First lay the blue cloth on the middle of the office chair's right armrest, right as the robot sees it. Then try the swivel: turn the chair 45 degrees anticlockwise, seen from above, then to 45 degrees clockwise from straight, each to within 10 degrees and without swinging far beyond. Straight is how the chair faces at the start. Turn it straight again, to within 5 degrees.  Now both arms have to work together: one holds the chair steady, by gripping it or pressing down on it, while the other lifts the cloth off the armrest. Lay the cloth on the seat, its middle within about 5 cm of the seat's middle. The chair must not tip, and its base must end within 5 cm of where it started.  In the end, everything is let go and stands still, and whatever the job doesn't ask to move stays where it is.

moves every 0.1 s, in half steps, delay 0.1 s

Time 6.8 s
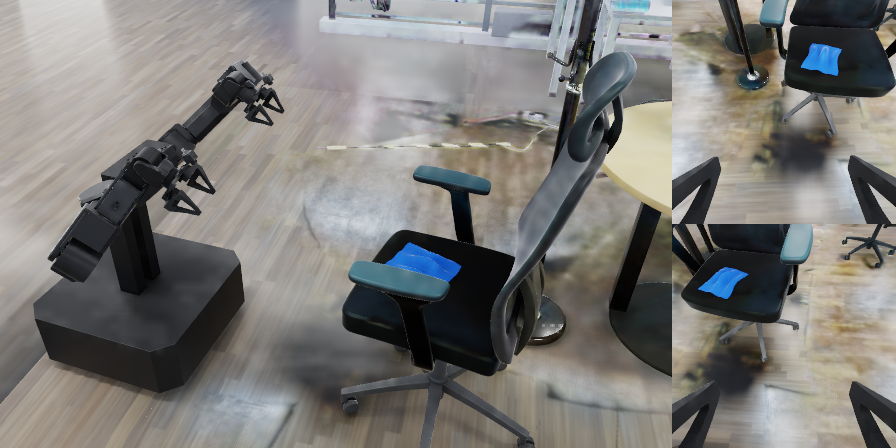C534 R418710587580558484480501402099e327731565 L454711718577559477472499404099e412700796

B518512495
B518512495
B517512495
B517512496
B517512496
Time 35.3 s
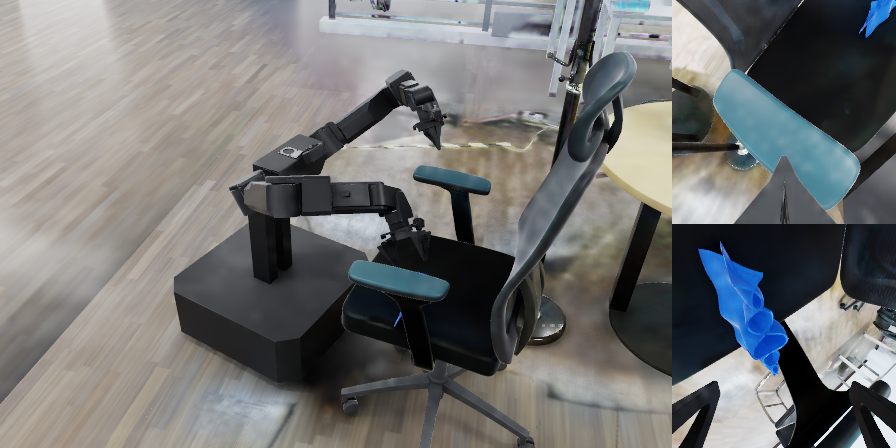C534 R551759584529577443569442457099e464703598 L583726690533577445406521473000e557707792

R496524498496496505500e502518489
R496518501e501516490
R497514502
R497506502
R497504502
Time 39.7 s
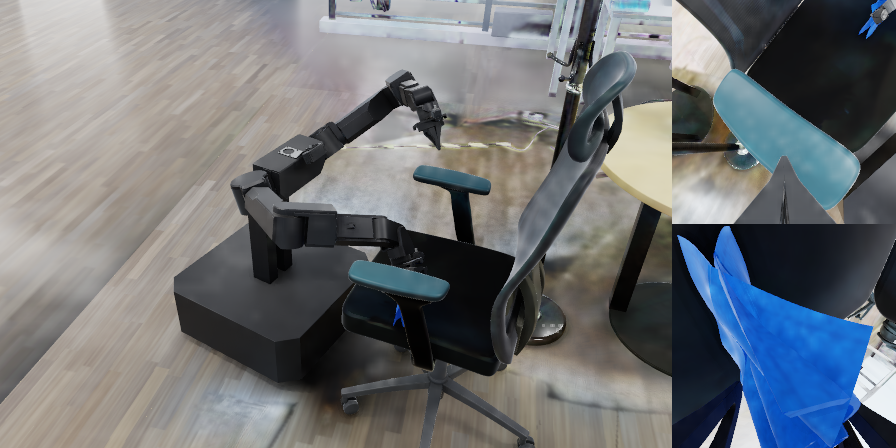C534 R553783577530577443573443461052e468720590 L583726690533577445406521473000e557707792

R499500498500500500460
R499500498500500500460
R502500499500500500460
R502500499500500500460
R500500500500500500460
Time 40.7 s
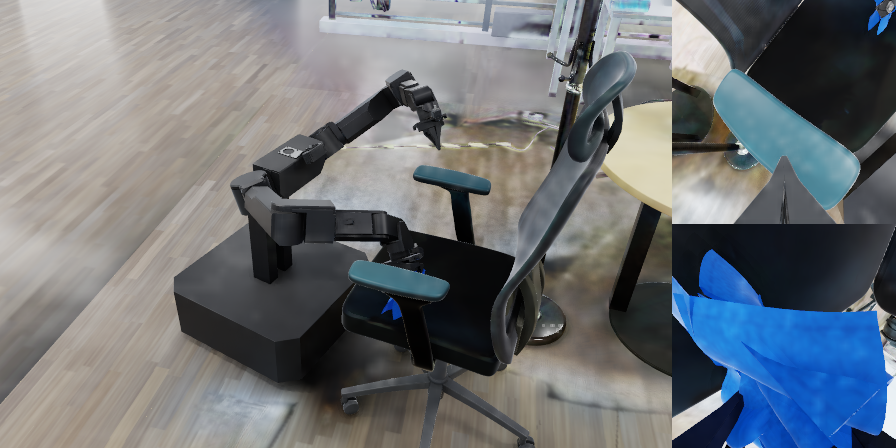C534 R552776577528578443573445460047e466717591 L583726690533577445406521473000e557707792

R527390549499494491490
R529390548498492489490
R527390545498492489490
R524406540497494492490e506444542
R523420535497494492490e506446542
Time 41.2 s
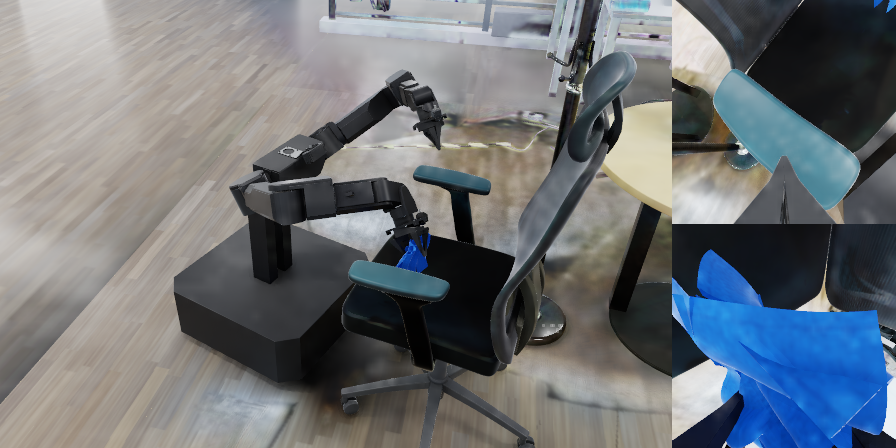C534 R556752586535575444570440463046e465706597 L583726690533577445406521473000e557707792

R514456522495496496490
R507490510
R502506506
R503508508
R503506508
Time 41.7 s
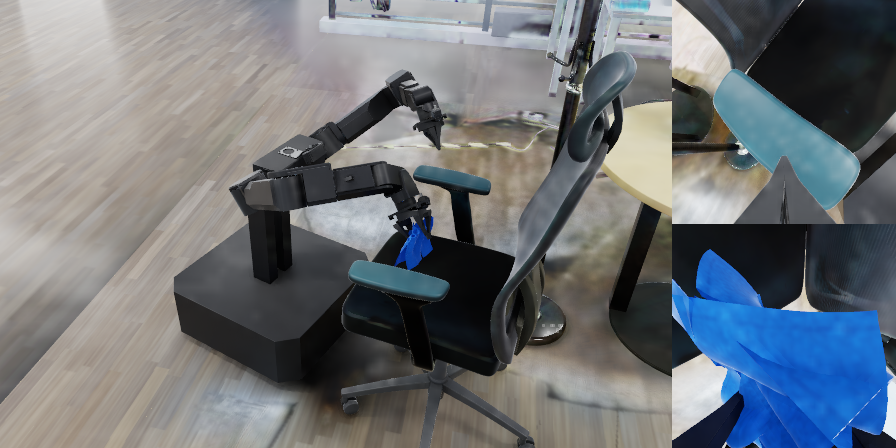C534 R558743589539573444569436465046e465700601 L583726690533577445406521473000e557707792

R503506508
R504504509
R504504509
R503502508
hold
hold
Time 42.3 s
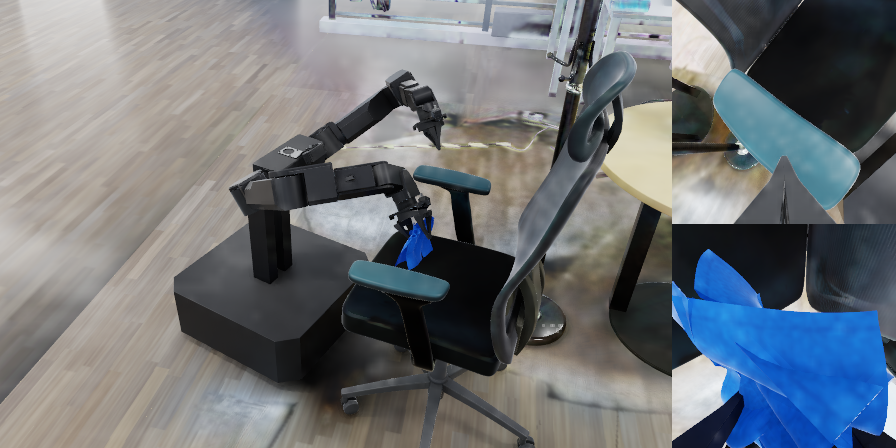C534 R559743589539573444570437466046e466699602 L583726690533577445406521473000e557707792

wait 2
R500480500 L500508500
R499460498 L502516499500502500500
R501432490501500494490 L504524499503504501500
R500412486501500490490 L503536501504504502500
R499418484501502490490e486466526 L503536501
R496422479502500492490e485468524 L503536501503504501500
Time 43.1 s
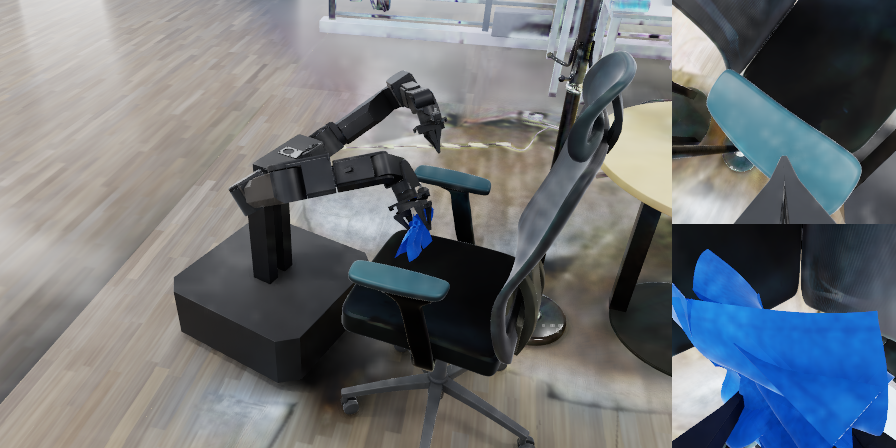C534 R558734589540574446570437466046e465696605 L583729688531577445405520475000e557707791

R488422467 L505536504504504502500
R487432458500504493490 L507536507e501506504
R478448445500504493490 L506536506503502501500
R470460436 L504536507504504499500
R468468433501504494490 L503528505
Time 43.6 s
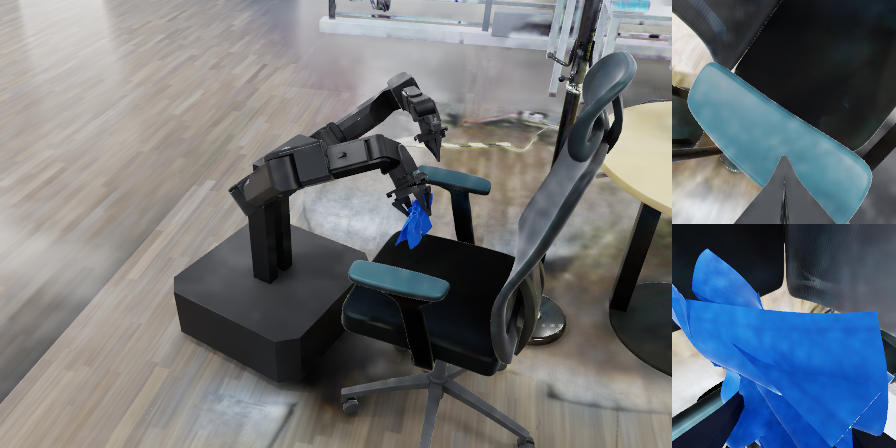C534 R555721582542573447572437470046e461691607 L583736688529579446404521480000e559709791

R460474421503506491490 L506532506501502502500
R458482418503506493490 L506538506502504503500
R461490425504506495490 L507536507
R462494424504506495490 L507536507503502501500
R461500423504504495490 L504536507503502501500
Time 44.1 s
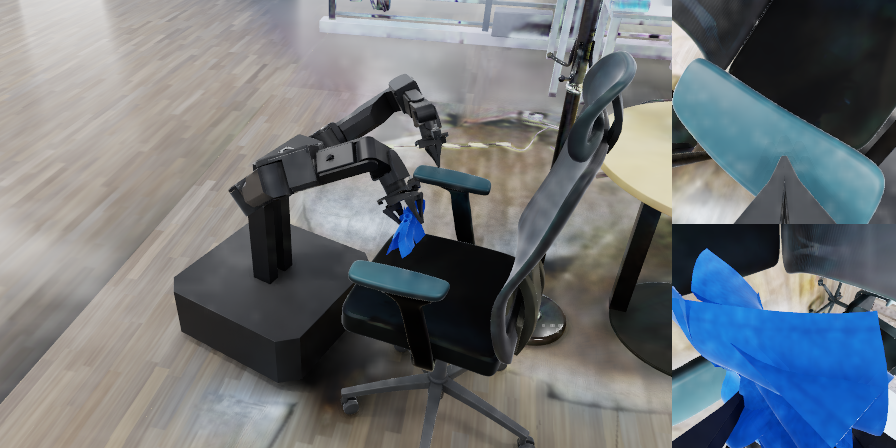C534 R549718569543572446570436470046e457693604 L584741687527580445404520483000e560710791

R461500425504506495490 L503536505504502502500
R462514427505506497490 L504536507504504502500
R469526434505504497490 L506534506
R472534439506504498490 L506536506502502503500
R477522458504504499490 L504536507
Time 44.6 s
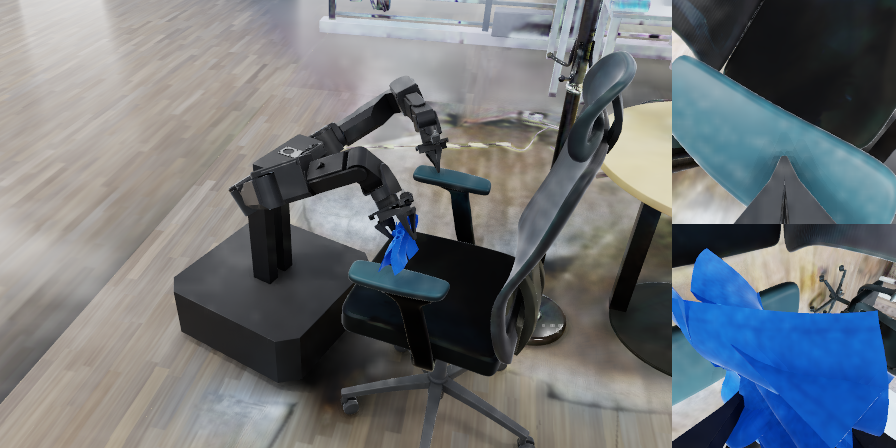C534 R543721555543573446570436469046e455697599 L584745687525580445403521486000e561712791

R486520475504504499490 L505540508505500504500
R494524487 L505544508507500503500
R493534486504502499490 L505548508508500505500
R488534486e488506493 L504550507507500507500
R491526489504500499490e489500498 L504552507507500507500e513524498
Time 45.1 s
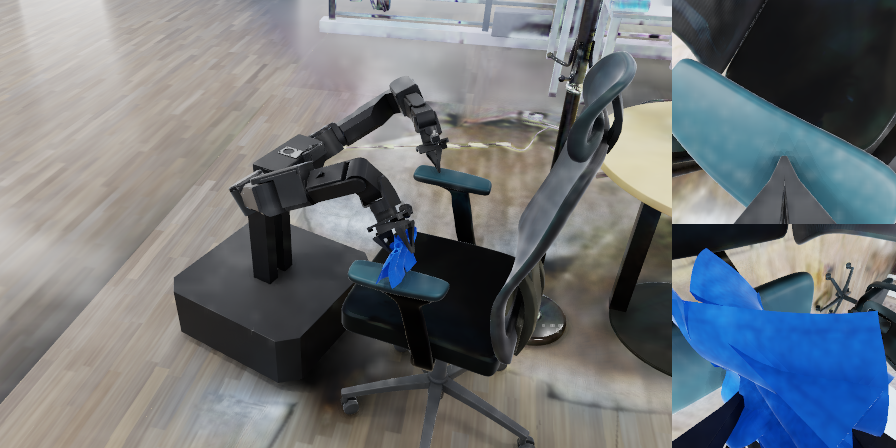C534 R543727551543574449570437466046e455700597 L584745687526578444403523488000e561712791

R486520490 L505554508510500508500
R488518489499500503490 L504556509510498508500
R488522489 L503558508510498508500
R490526488502502503490 L501560509510500508500
R487528487 L501562509511500510500
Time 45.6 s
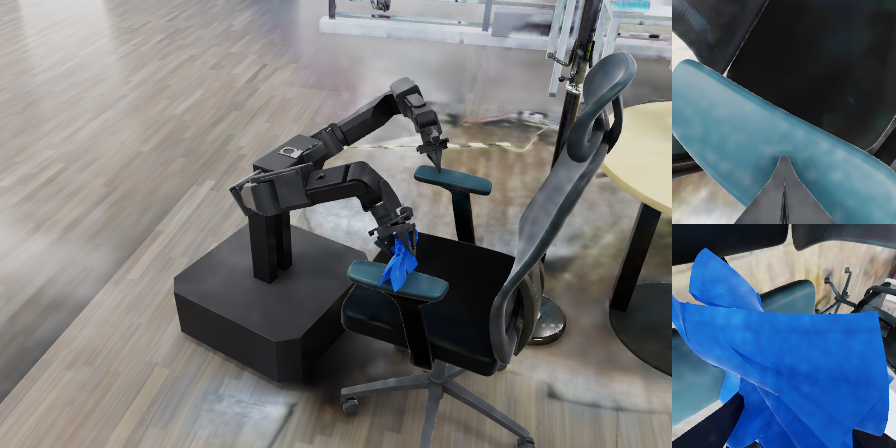C534 R543729551543574449570437468046e454700597 L585745687526578443404523488000e561713792

R489526486 L501562509511500510500
R487526487e496502498 L501562509511500510500
R487526487e496502498 L501560509511500510500
R485524488502502506490 L501560509511500510500
R486524490502500506490 L501560509511500510500
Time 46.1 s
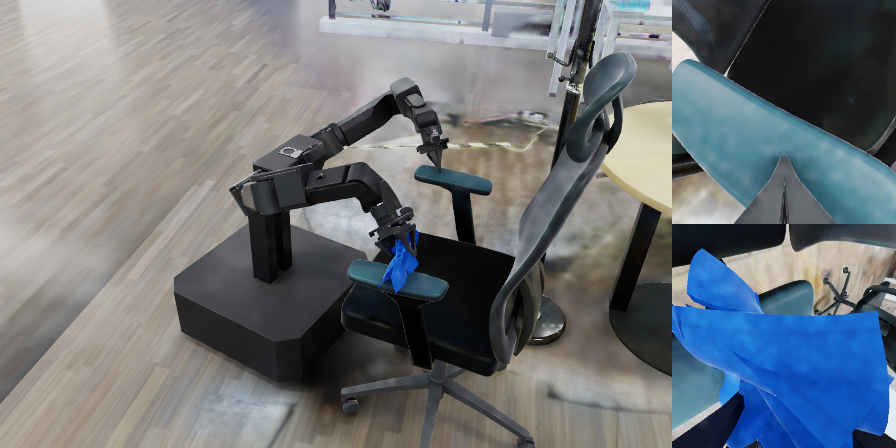C534 R544729551544574449569436467046e454700597 L585745687526578443404523488000e561713792

R486524490502502506490 L501560509511500510500
R486524490502502506490 L501560509511500510500
R487524492502502506490 L501562509511500510500
R486524490502502506530 L501560509511498510500
R488524489502502506530 L501560509511498510500
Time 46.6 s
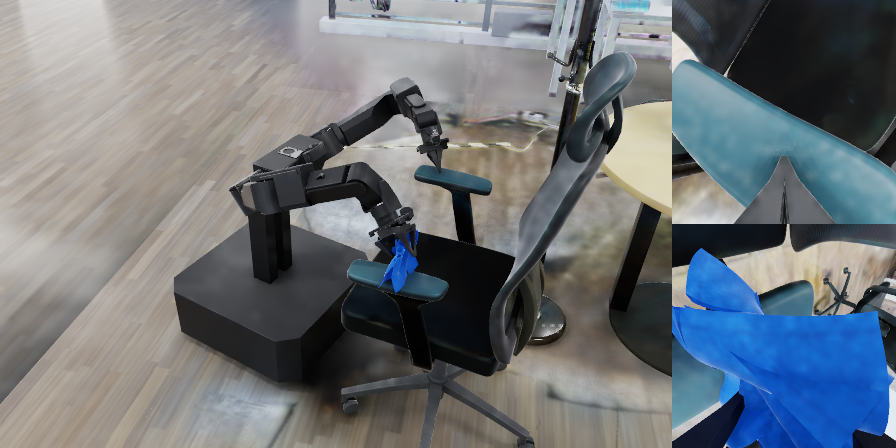C534 R543729551544574449569436467046e454700597 L585745687526578442404523488000e561714792

R488524489502502506526 L499560510513500508500
R493514493501500502507 L499562510513500508500
R494506494 L501560509511500510500
R493502493 L501560509511500510500
R495500496 L501562509511498510500
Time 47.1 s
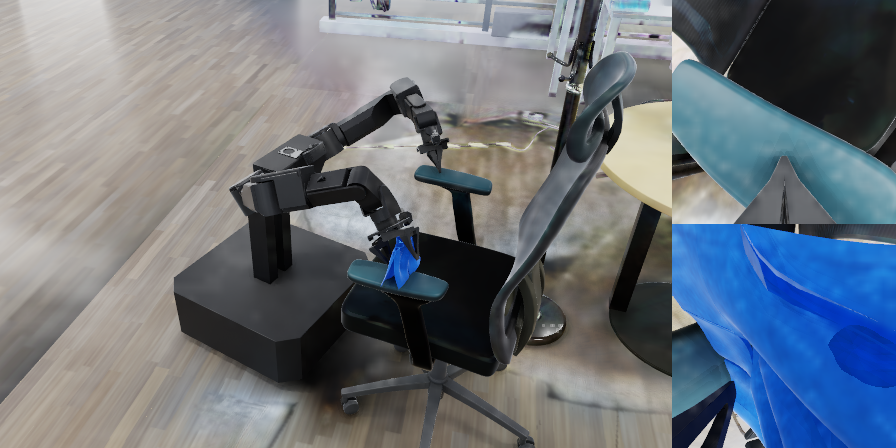C534 R542732550542576449571438466074e454700597 L585745687526578442404523488000e561714792

L501560509511498510500
L499562510513500508500
R494492506 L499562510513500508500
R490484511 L499560510511500510500
R485470521 L499560510511500510500
R480452527 L499560510511500510500
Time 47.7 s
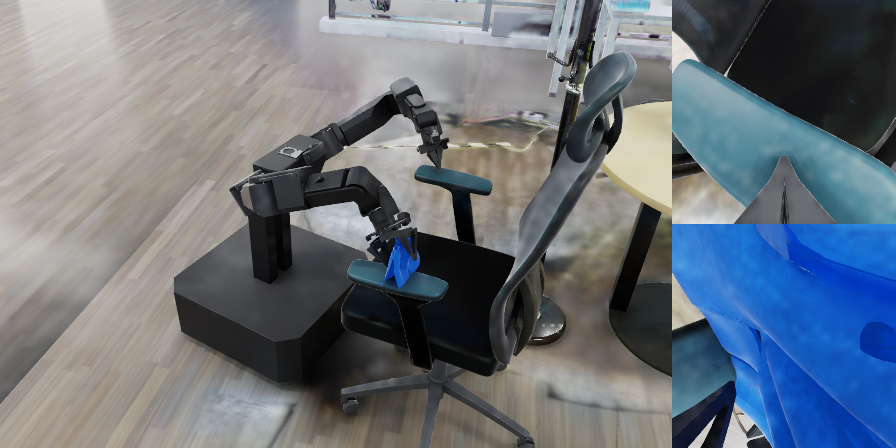C534 R541732551541576450572439466074e453700597 L585745687526578442404523487000e561714792

R478446529 L499560510511500510500
R477450527 L501560509511500510500
R477454527 L499562510511500510500
R475454528 L499562510511500510500
R485468517 L499560510511500510500
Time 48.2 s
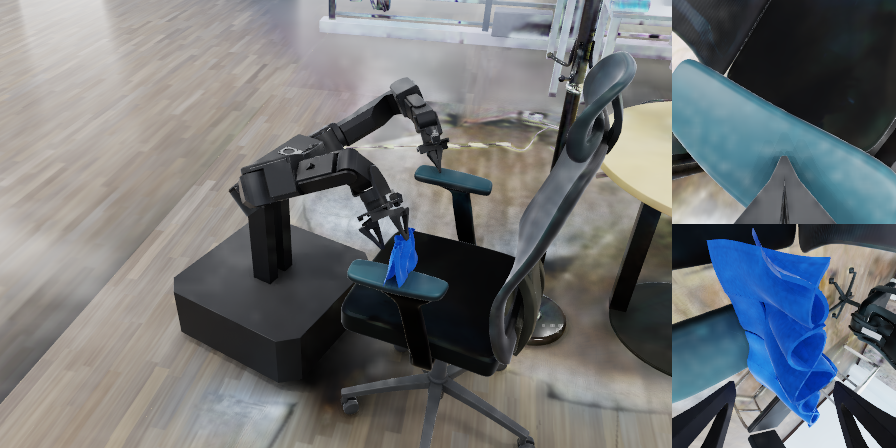C534 R536721558541576450571439466074e448695600 L585745687526577442404523488000e561714792

R494486506 L499562510513500508500
L499560510513500508500
L501562509513500508500
L499560510511500510500
L499560510511498510500
L499562510511498510500
L498560508513500508500
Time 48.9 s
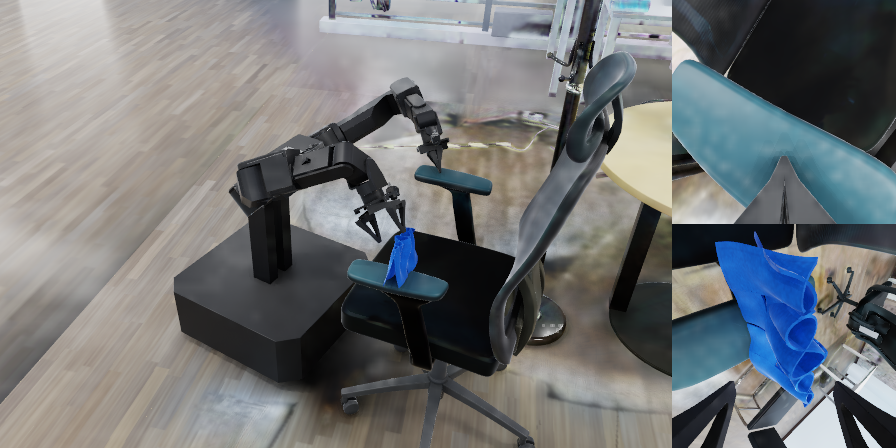C534 R534718559542575449571438466074e446693601 L585745687526577442404523487000e561714792

L498562508513500508500
L498560508511500510500
R514500496500500500515 L499562510511500510500
R528502489500500500515 L499562510513500508500
R538514482499502498509 L498560508513500508500
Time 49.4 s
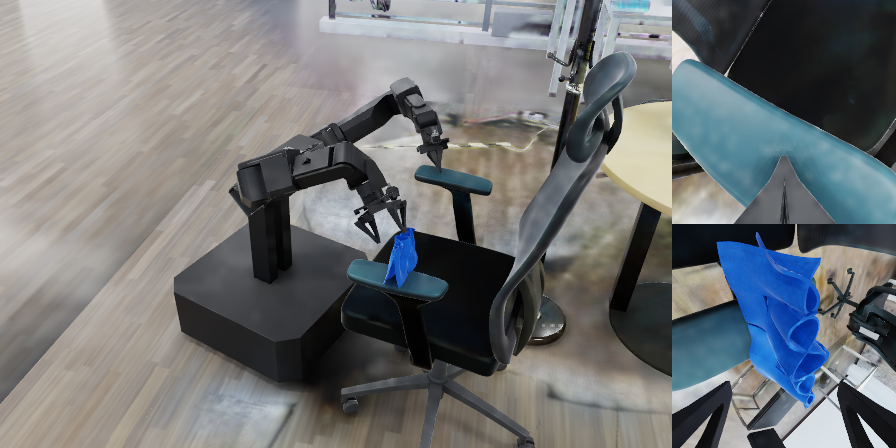C534 R535719557541576449572439467088e448694601 L585745687526577442404523487000e561714792

R542520487 L498560508511500510500
R528530491 L499560510511500510500
R518534495 L499562510511500510500
R508534502 L499562510511500510500
R502536506 L499562510513500508500
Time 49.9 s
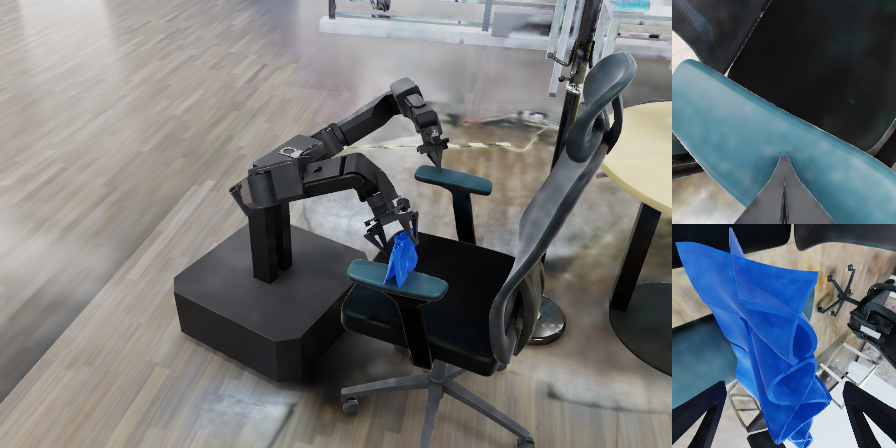C534 R541725555541575448571438466089e452696599 L585745687526577442404523487000e561714792

R485524507 L499560510513500508500
R478512510 L498560508511500510500
R474498512 L498560508511500510500
R474488512 L499560510513500508500
R476488511 L499560510513500508500
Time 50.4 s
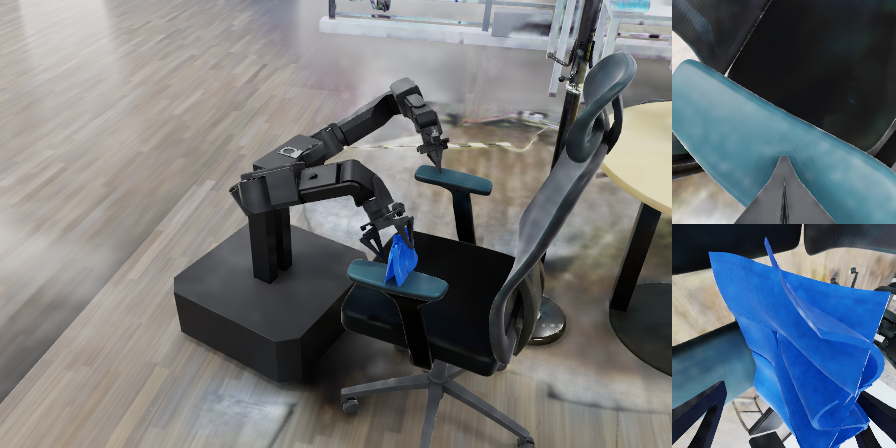C534 R537729557541576449571439466089e448698597 L585745687526577442404523487000e561714792

R481492508 L498560508511500510500
R483494506 L498560508511500510500
R484494505 L498560508513500508500
R484492505 L498560508513500508500
R483494504 L499560510511500510500
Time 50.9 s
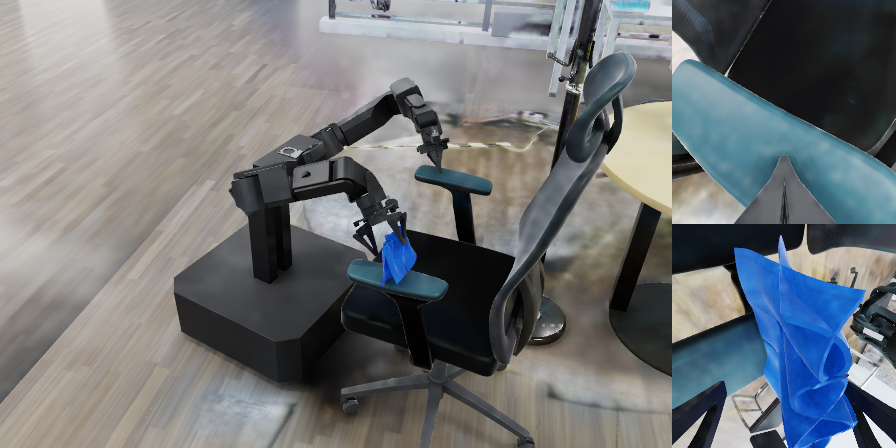C534 R534728559541576449571438467089e443697597 L585745687526577442404523487000e561714792

R488494503 L499560510511500510500
R491496501 L499560510513500508500
R497496499 L498560508513500508500
R497496499 L498560508511500510500
R497496499 L499560510511500510500
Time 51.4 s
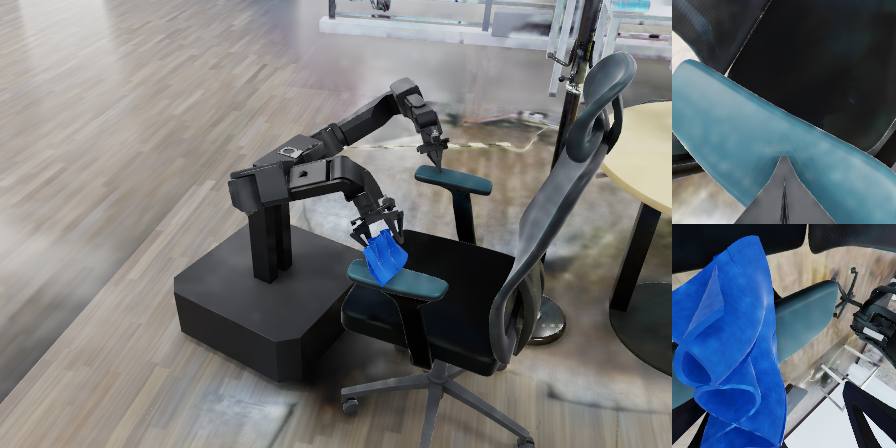C534 R532727560541576449571438467089e441697597 L585745687526577442404523487000e561714792

R497496499 L499560510511500510500
R497496499 L498560508513500508500
R499500498 L499560510513500508500
L499562510511500510500
L499560510511500510500
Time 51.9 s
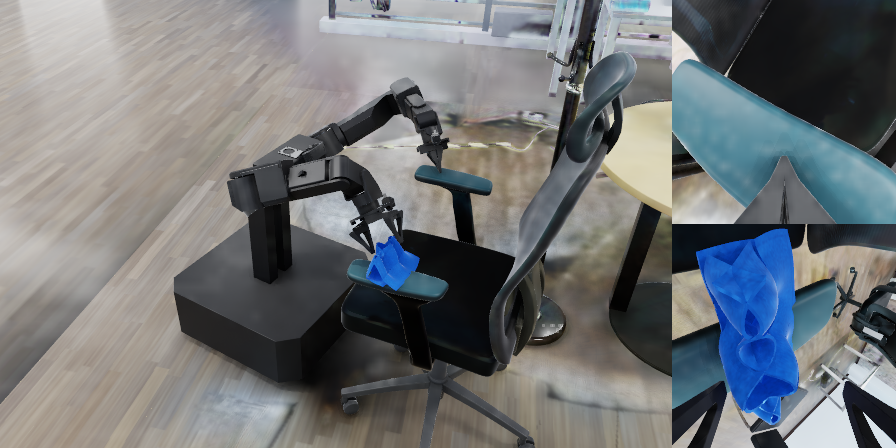C534 R532727560542575449571438466089e441697597 L585745687526577442404523487000e561714792

L499560510513500508500
L498560508513500508500
L498560508511500510500
R501506502 L499560510511500510500
R501512504 L499560510511500510500
R500516507 L498560508513500508500
R501520509 L499560510513500508500
R501520509 L499560510511500510500
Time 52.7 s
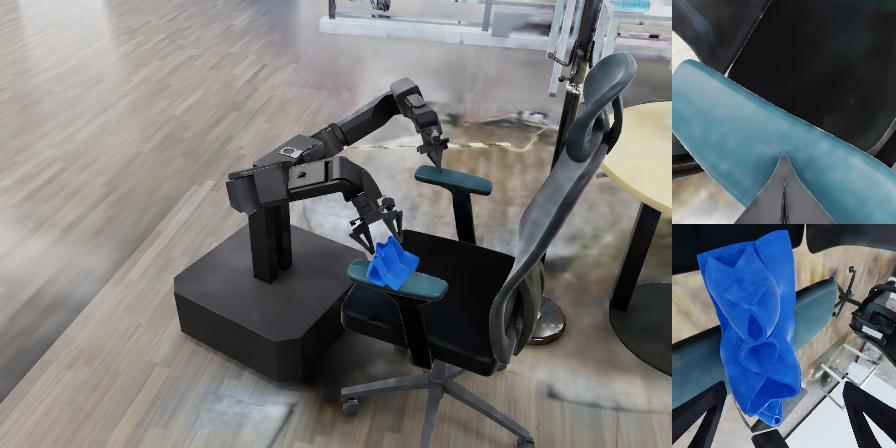C534 R532728560542575449570437466089e440698597 L585745687526577442404523487000e561714792

R502522511 L499560510511500510500
R502518506 L498562508513500508500
R502516503e505512492 L499560510513500508500
R501510502e505512492 L498560508513500508500
R504510502 L499560510511500510500
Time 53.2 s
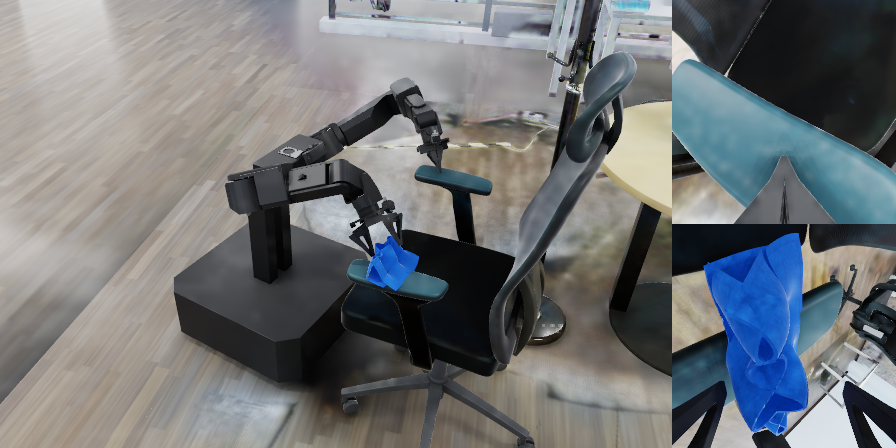C534 R532730561541575448570438466089e440698596 L585745687526577442404523487000e561714792

R503502505 L499560510511500510500
R502502503 L498560508511500510500
R502502503 L499562510513500508500
L499560510513500508500
L498560508511500510500
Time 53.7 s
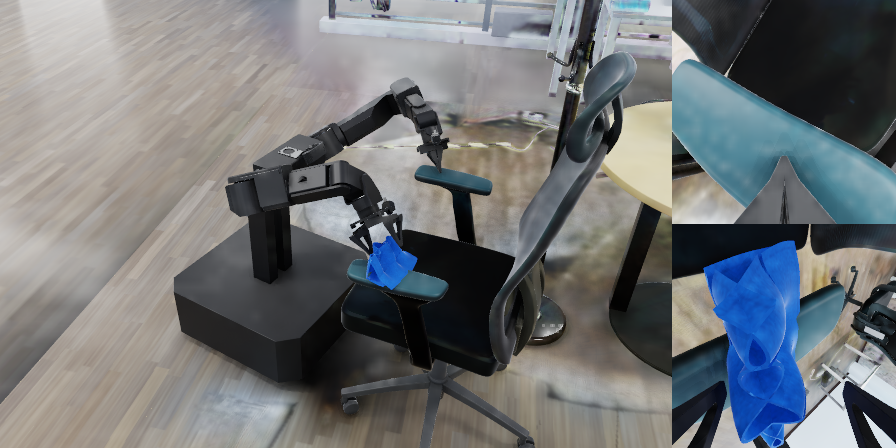C534 R532731561542575449571438466089e440699595 L585745687526577442404523487000e561714792

R501502502501498502460 L498560508511500510500
R502504503501498502460 L498560508512500511500
R503500501500500500460 L499562510514500510500
R502500499500500500460 L501560509513500508500
R503498501500500500460 L501560509513498508500
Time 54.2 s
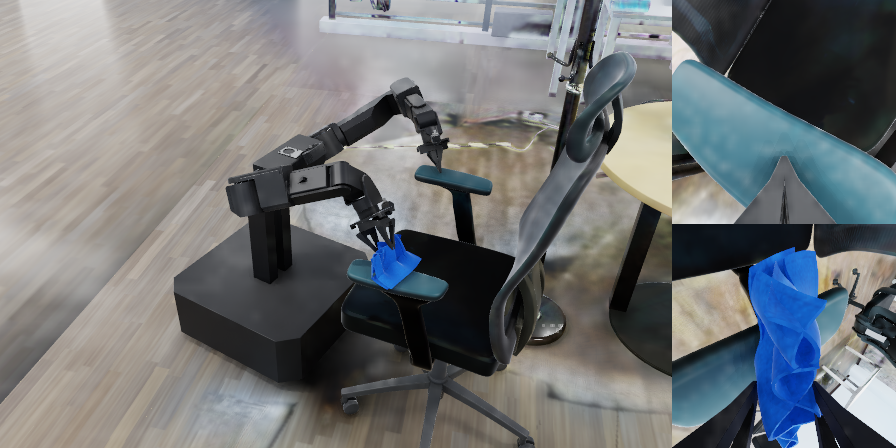C534 R532731562541576450571439466037e440700595 L585745687526577442404523487000e561714792

R502500499498500501468 L499560510511498510500
R500500500498500501468 L499560510511500510500
R502500499500500500468 L499560510513500508500
L498562508513500508500
L499560510511500510500
L499560510511500510500
L498562508511500510500
R503496491504498499490 L498562508511500510500
R507492481508496497490 L498562508514500510500
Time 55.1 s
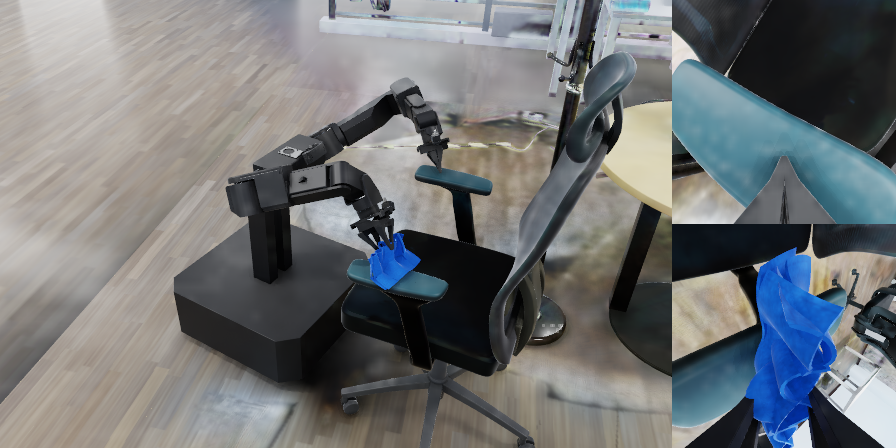C534 R532731562542576451572439467032e440700595 L585745687526577442404523487000e561714792

R513492468510496493490 L498560508514500510500
R513496468510496493490 L499560510511500510500
R510498472511500495471 L500560512511498510500
R506498484505500497472 L499560510511500510500
R507500486503500498472 L498560508513500508500
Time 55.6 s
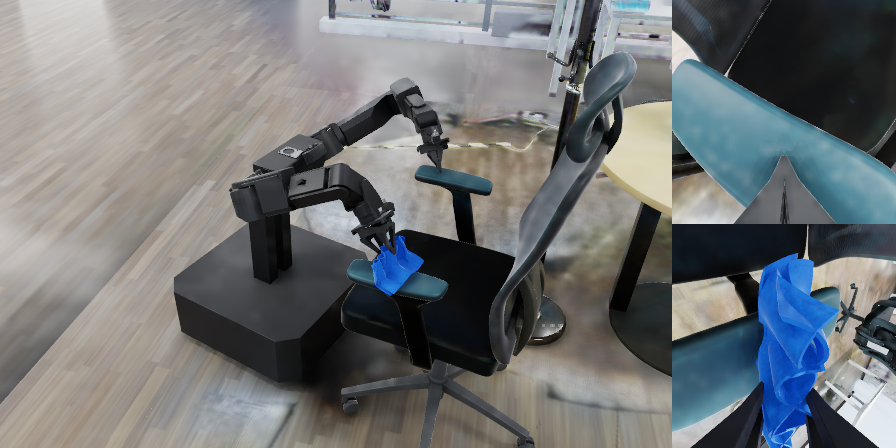C534 R534730556547578459571439465028e443702593 L585745687526577442404523487000e561714792

R506506487503498498473e508496505 L498560508513500508500
R506508484e509494506 L498560508511500510500
R503508486501500502490 L499560510511500510500
R503506486 L499560510511500510500
R502506484503502501490 L498562508511500510500
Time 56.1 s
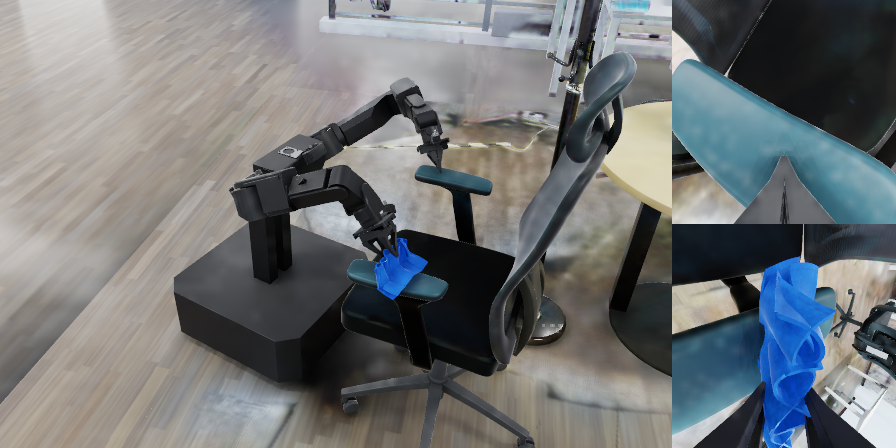C534 R535731554549578462571438465026e444702594 L585745687526577442404523487000e561714792

R501508490 L498560508513500508500
R503506493 L498562508511500510500
R503504498 L498560508511500510500
R503504498 L498560508511500510500
R502504499 L498562508511500510500
R502506499 L498562508513500508500
R502504499 L498560508511500510500
R502504499 L498560508511500510500
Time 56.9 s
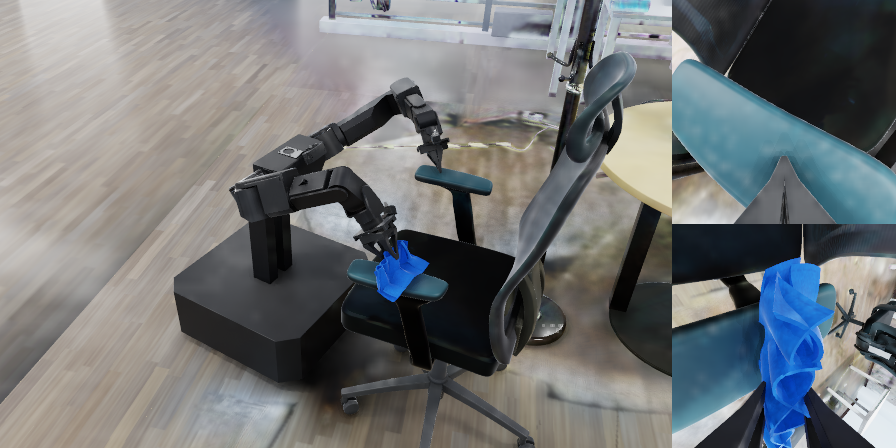C534 R535731552549579463570439464026e445702594 L585745687526577442404523487000e561714792

L498560508511500510500
L498560508513500508500
L498562508513500508500
L498560508511500510500
L499560510511500510500
R499500498500500500540 L499562510511500510500
R499500498500500500540 L498560508511500510500
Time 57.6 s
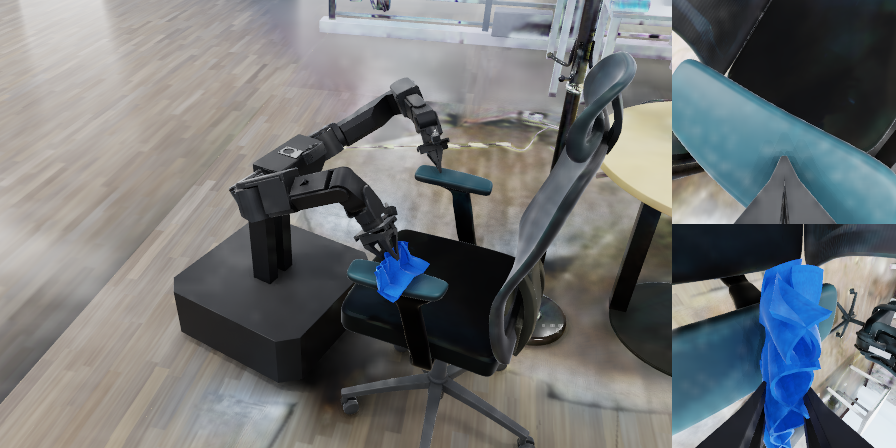C534 R535731552549579463571439464030e445702594 L585745687526577442404523487000e561714792

R500500500499500498540 L498562508512500511500
R499494503499500498528 L498562508513500508500
R498494504501498497514 L499560510513500508500
R499496503501500497506 L499560510511500510500
R498496501 L499560510511500510500
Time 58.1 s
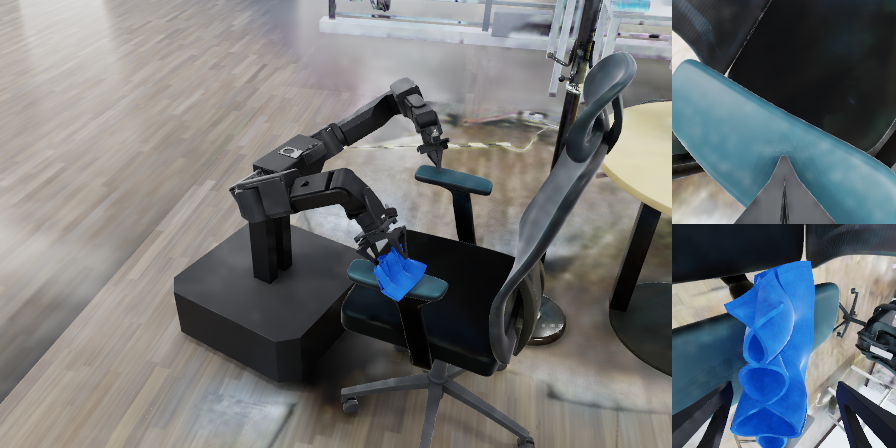C534 R535732552548579463571439463079e446703593 L585745687526577442404523487000e561714792

R498498504 L498560508511500510500
L498562508511500510500
L498560508513500508500
L498562508514500510500
R491494501 L498560508511500510500
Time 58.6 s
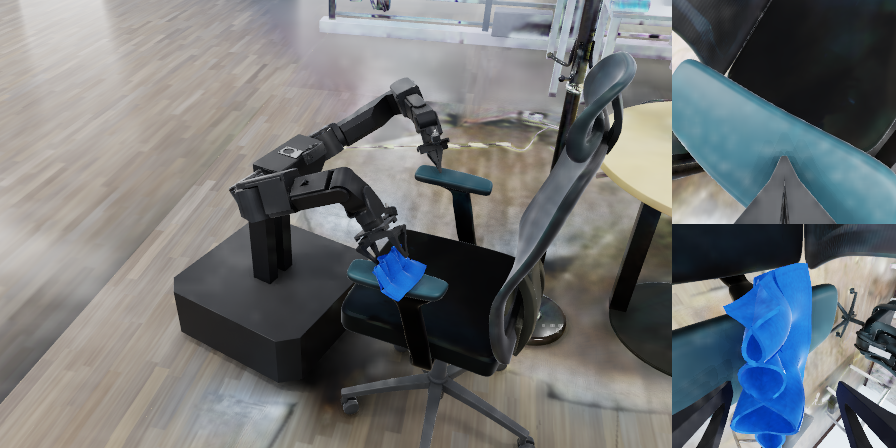C534 R535732552549579463571439464079e445702594 L585745687526577442404523487000e561714792

R486486504 L500560512511500510500
R477470508 L499560510511500510500
R470462512 L498560508513500508500
R465458513 L498560508513500508500
R465460513e474468522 L498560508511500510500
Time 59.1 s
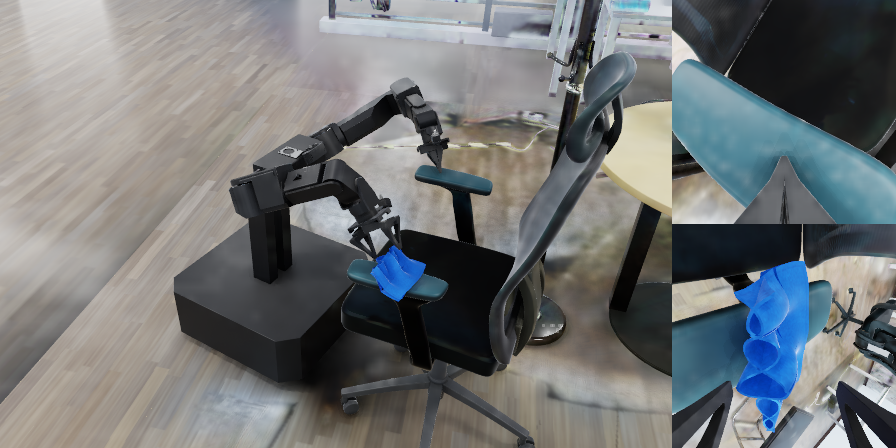C534 R531725555549579463570439463079e441700595 L585745687526577442404523487000e561714792

R466464510e475468524 L499560510511500510500
R464462511 L499560510511500510500
R482478509 L498562508511500510500
R494494502 L498560508511500510500
R501506497 L498560508513500508500
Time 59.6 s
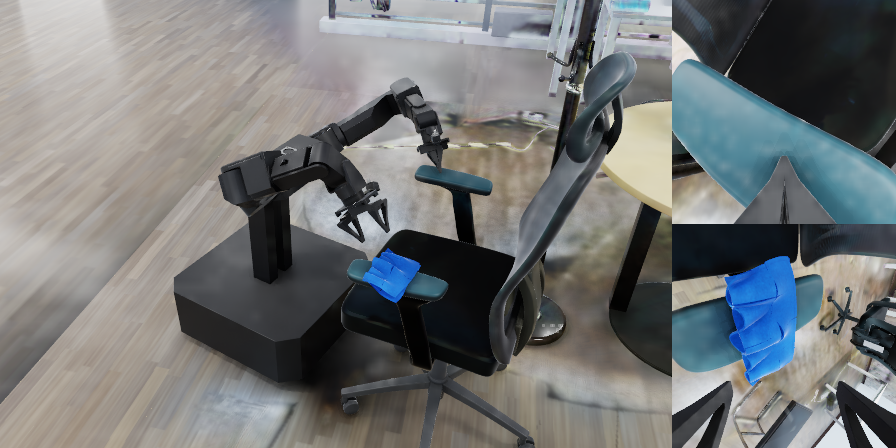C534 R524716558550578463569438464079e436694599 L585745687526577442404523487000e561714792

R501508497 L498560508513500508500
R502508499 L498560508511500510500
R502506499 L499560510511500510500
R502506499 L499562510511500510500
R502506499 L498562508511500510500
R502504499 L498562508514500510500
L498560508513500508500
L499560510511500510500
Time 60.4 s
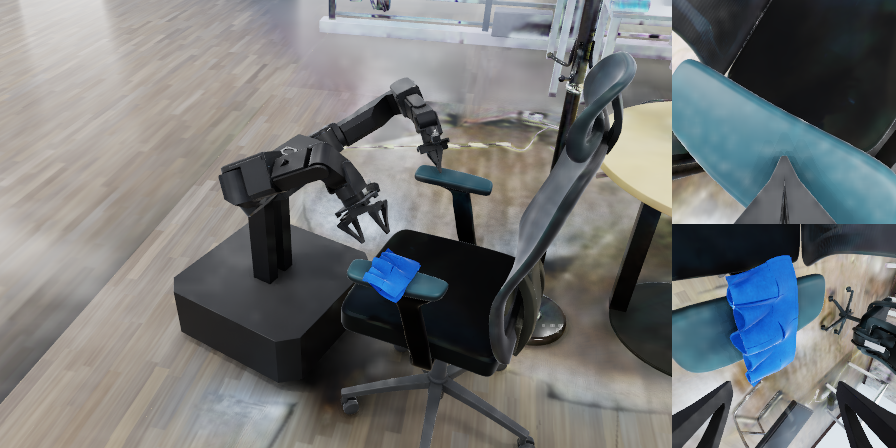C534 R524717558550578463570438463079e435694600 L585745687526577442404523487000e561714792

L499562510511500510500
R488490522492502495500 L498560508513500508500
R476478544486504490500 L498560508513500508500
R465470563483500489500 L499562510511500510500
R467474555485500488500 L499562510511500510500
R475488550488500493500e452522488 L498560508513500508500
R478492540492500495500e465528482 L498560508513500508500
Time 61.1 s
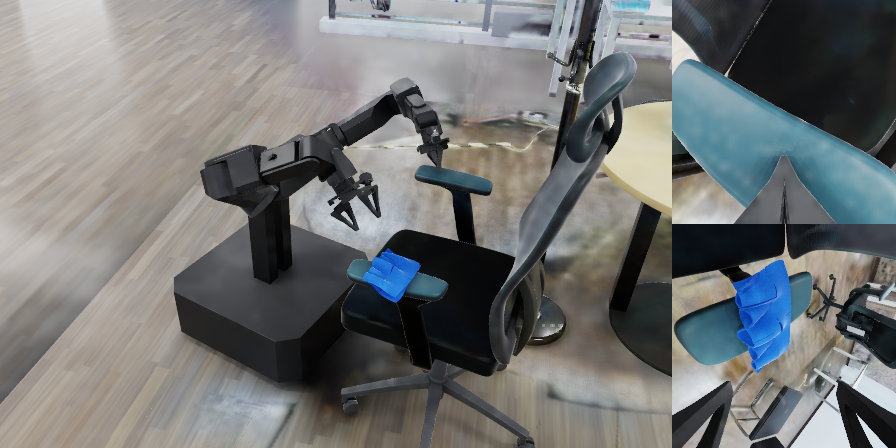C534 R519712566552569450563430468079e424692602 L585745687526577442404523487000e561714792

R492490532497494492500 L498562508511500510500
R493490526497498495500 L499560510511500510500
R492488524496500493500 L498562508514500510500
R488486525496498493500e481514493 L498562508513500508500
R486488519497498495500e482518490 L499560510511500510500
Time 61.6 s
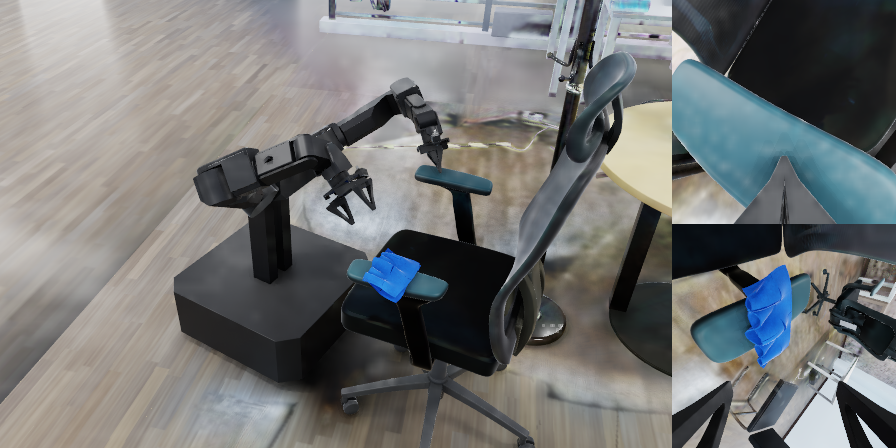C534 R516711571553565446561426471079e420695600 L585745687526577442404523487000e561714792

R491490520500498493500 L499560510511500510500
R493494519497500495500 L498560508513500508500
R491492520 L498562508512500511500
R493492514 L499560510511500510500
R493490507 L499560510513500508500
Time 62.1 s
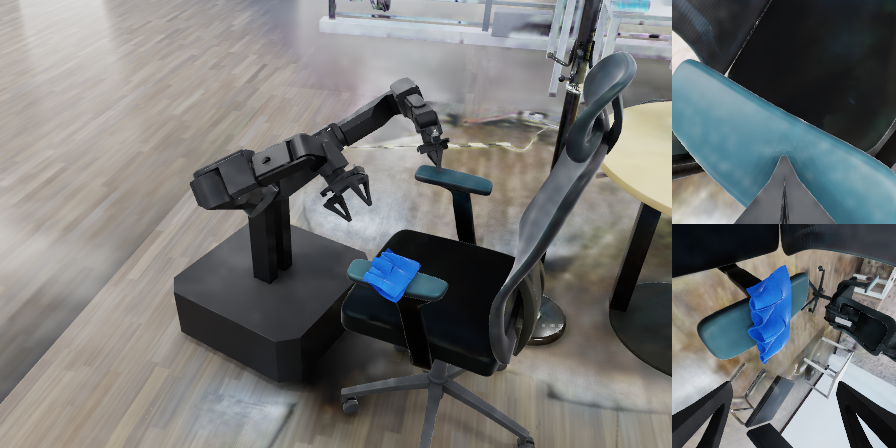C534 R515710574554563444559424473079e418697599 L585745687526577442404523487000e561714792

R495494503 L498562508513500508500
R495494503 L498560508511500510500
R495492503 L499560510511500510500
R495492503 L498560508513500508500
R495494503 L498562508513500508500
R497496502 L498560508511500510500
R499498503 L499560510511500510500
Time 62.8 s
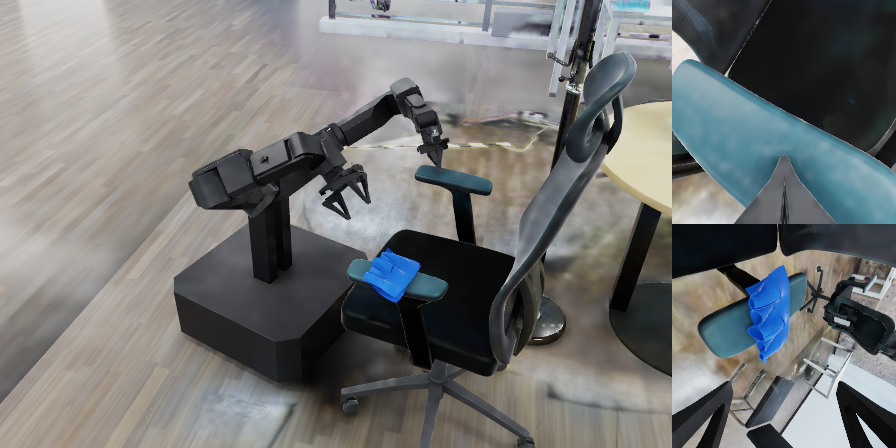C534 R514709575555562445559424472079e417697599 L585745687526577442404523487000e561714792

L499560510511500510500
L498560508513500508500
L498562508514500510500
L498562508511500510500
L488562510511502510500
L475564509514504510500
L451562506513508508500
L428560504513514508500
L401560498514522507500
L387558495514526507500
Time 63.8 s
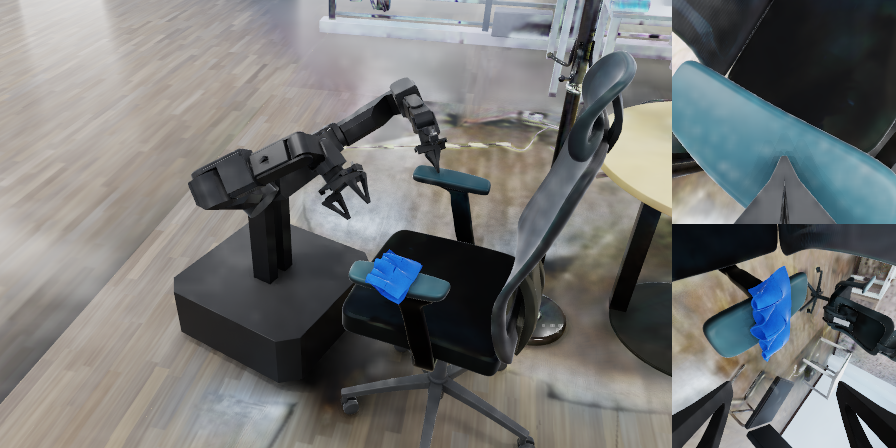C534 R514709575555562445558424473079e416697599 L582745686527576441404523486000e561714792

L395558492516526506500
L396556487516524506500
L397556481516524506500e518498462
L392554477517526504500e523498454
L415554483515522505500
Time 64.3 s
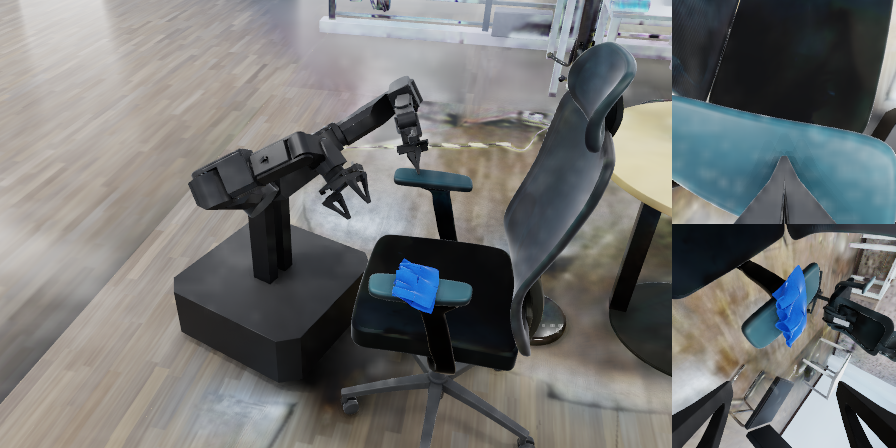C534 R514709575556562445559424473079e417697599 L563745683520577439403523497000e561711790

L419554481515522505500
L421552477514520507500
L411550470513522506500
L428552480513520506500
L429552479514520503500
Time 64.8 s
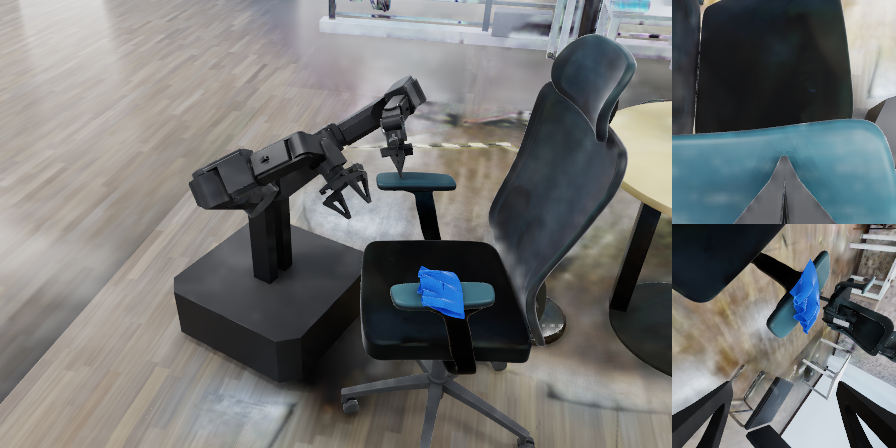C534 R515709575556562445559424473079e417697599 L551745677513577438403523507000e562708782

L432550475515516505500
L423548466515518505500
L435548478514518503500e518500436
L446548483514516503500e519508440
L455546486512514504500
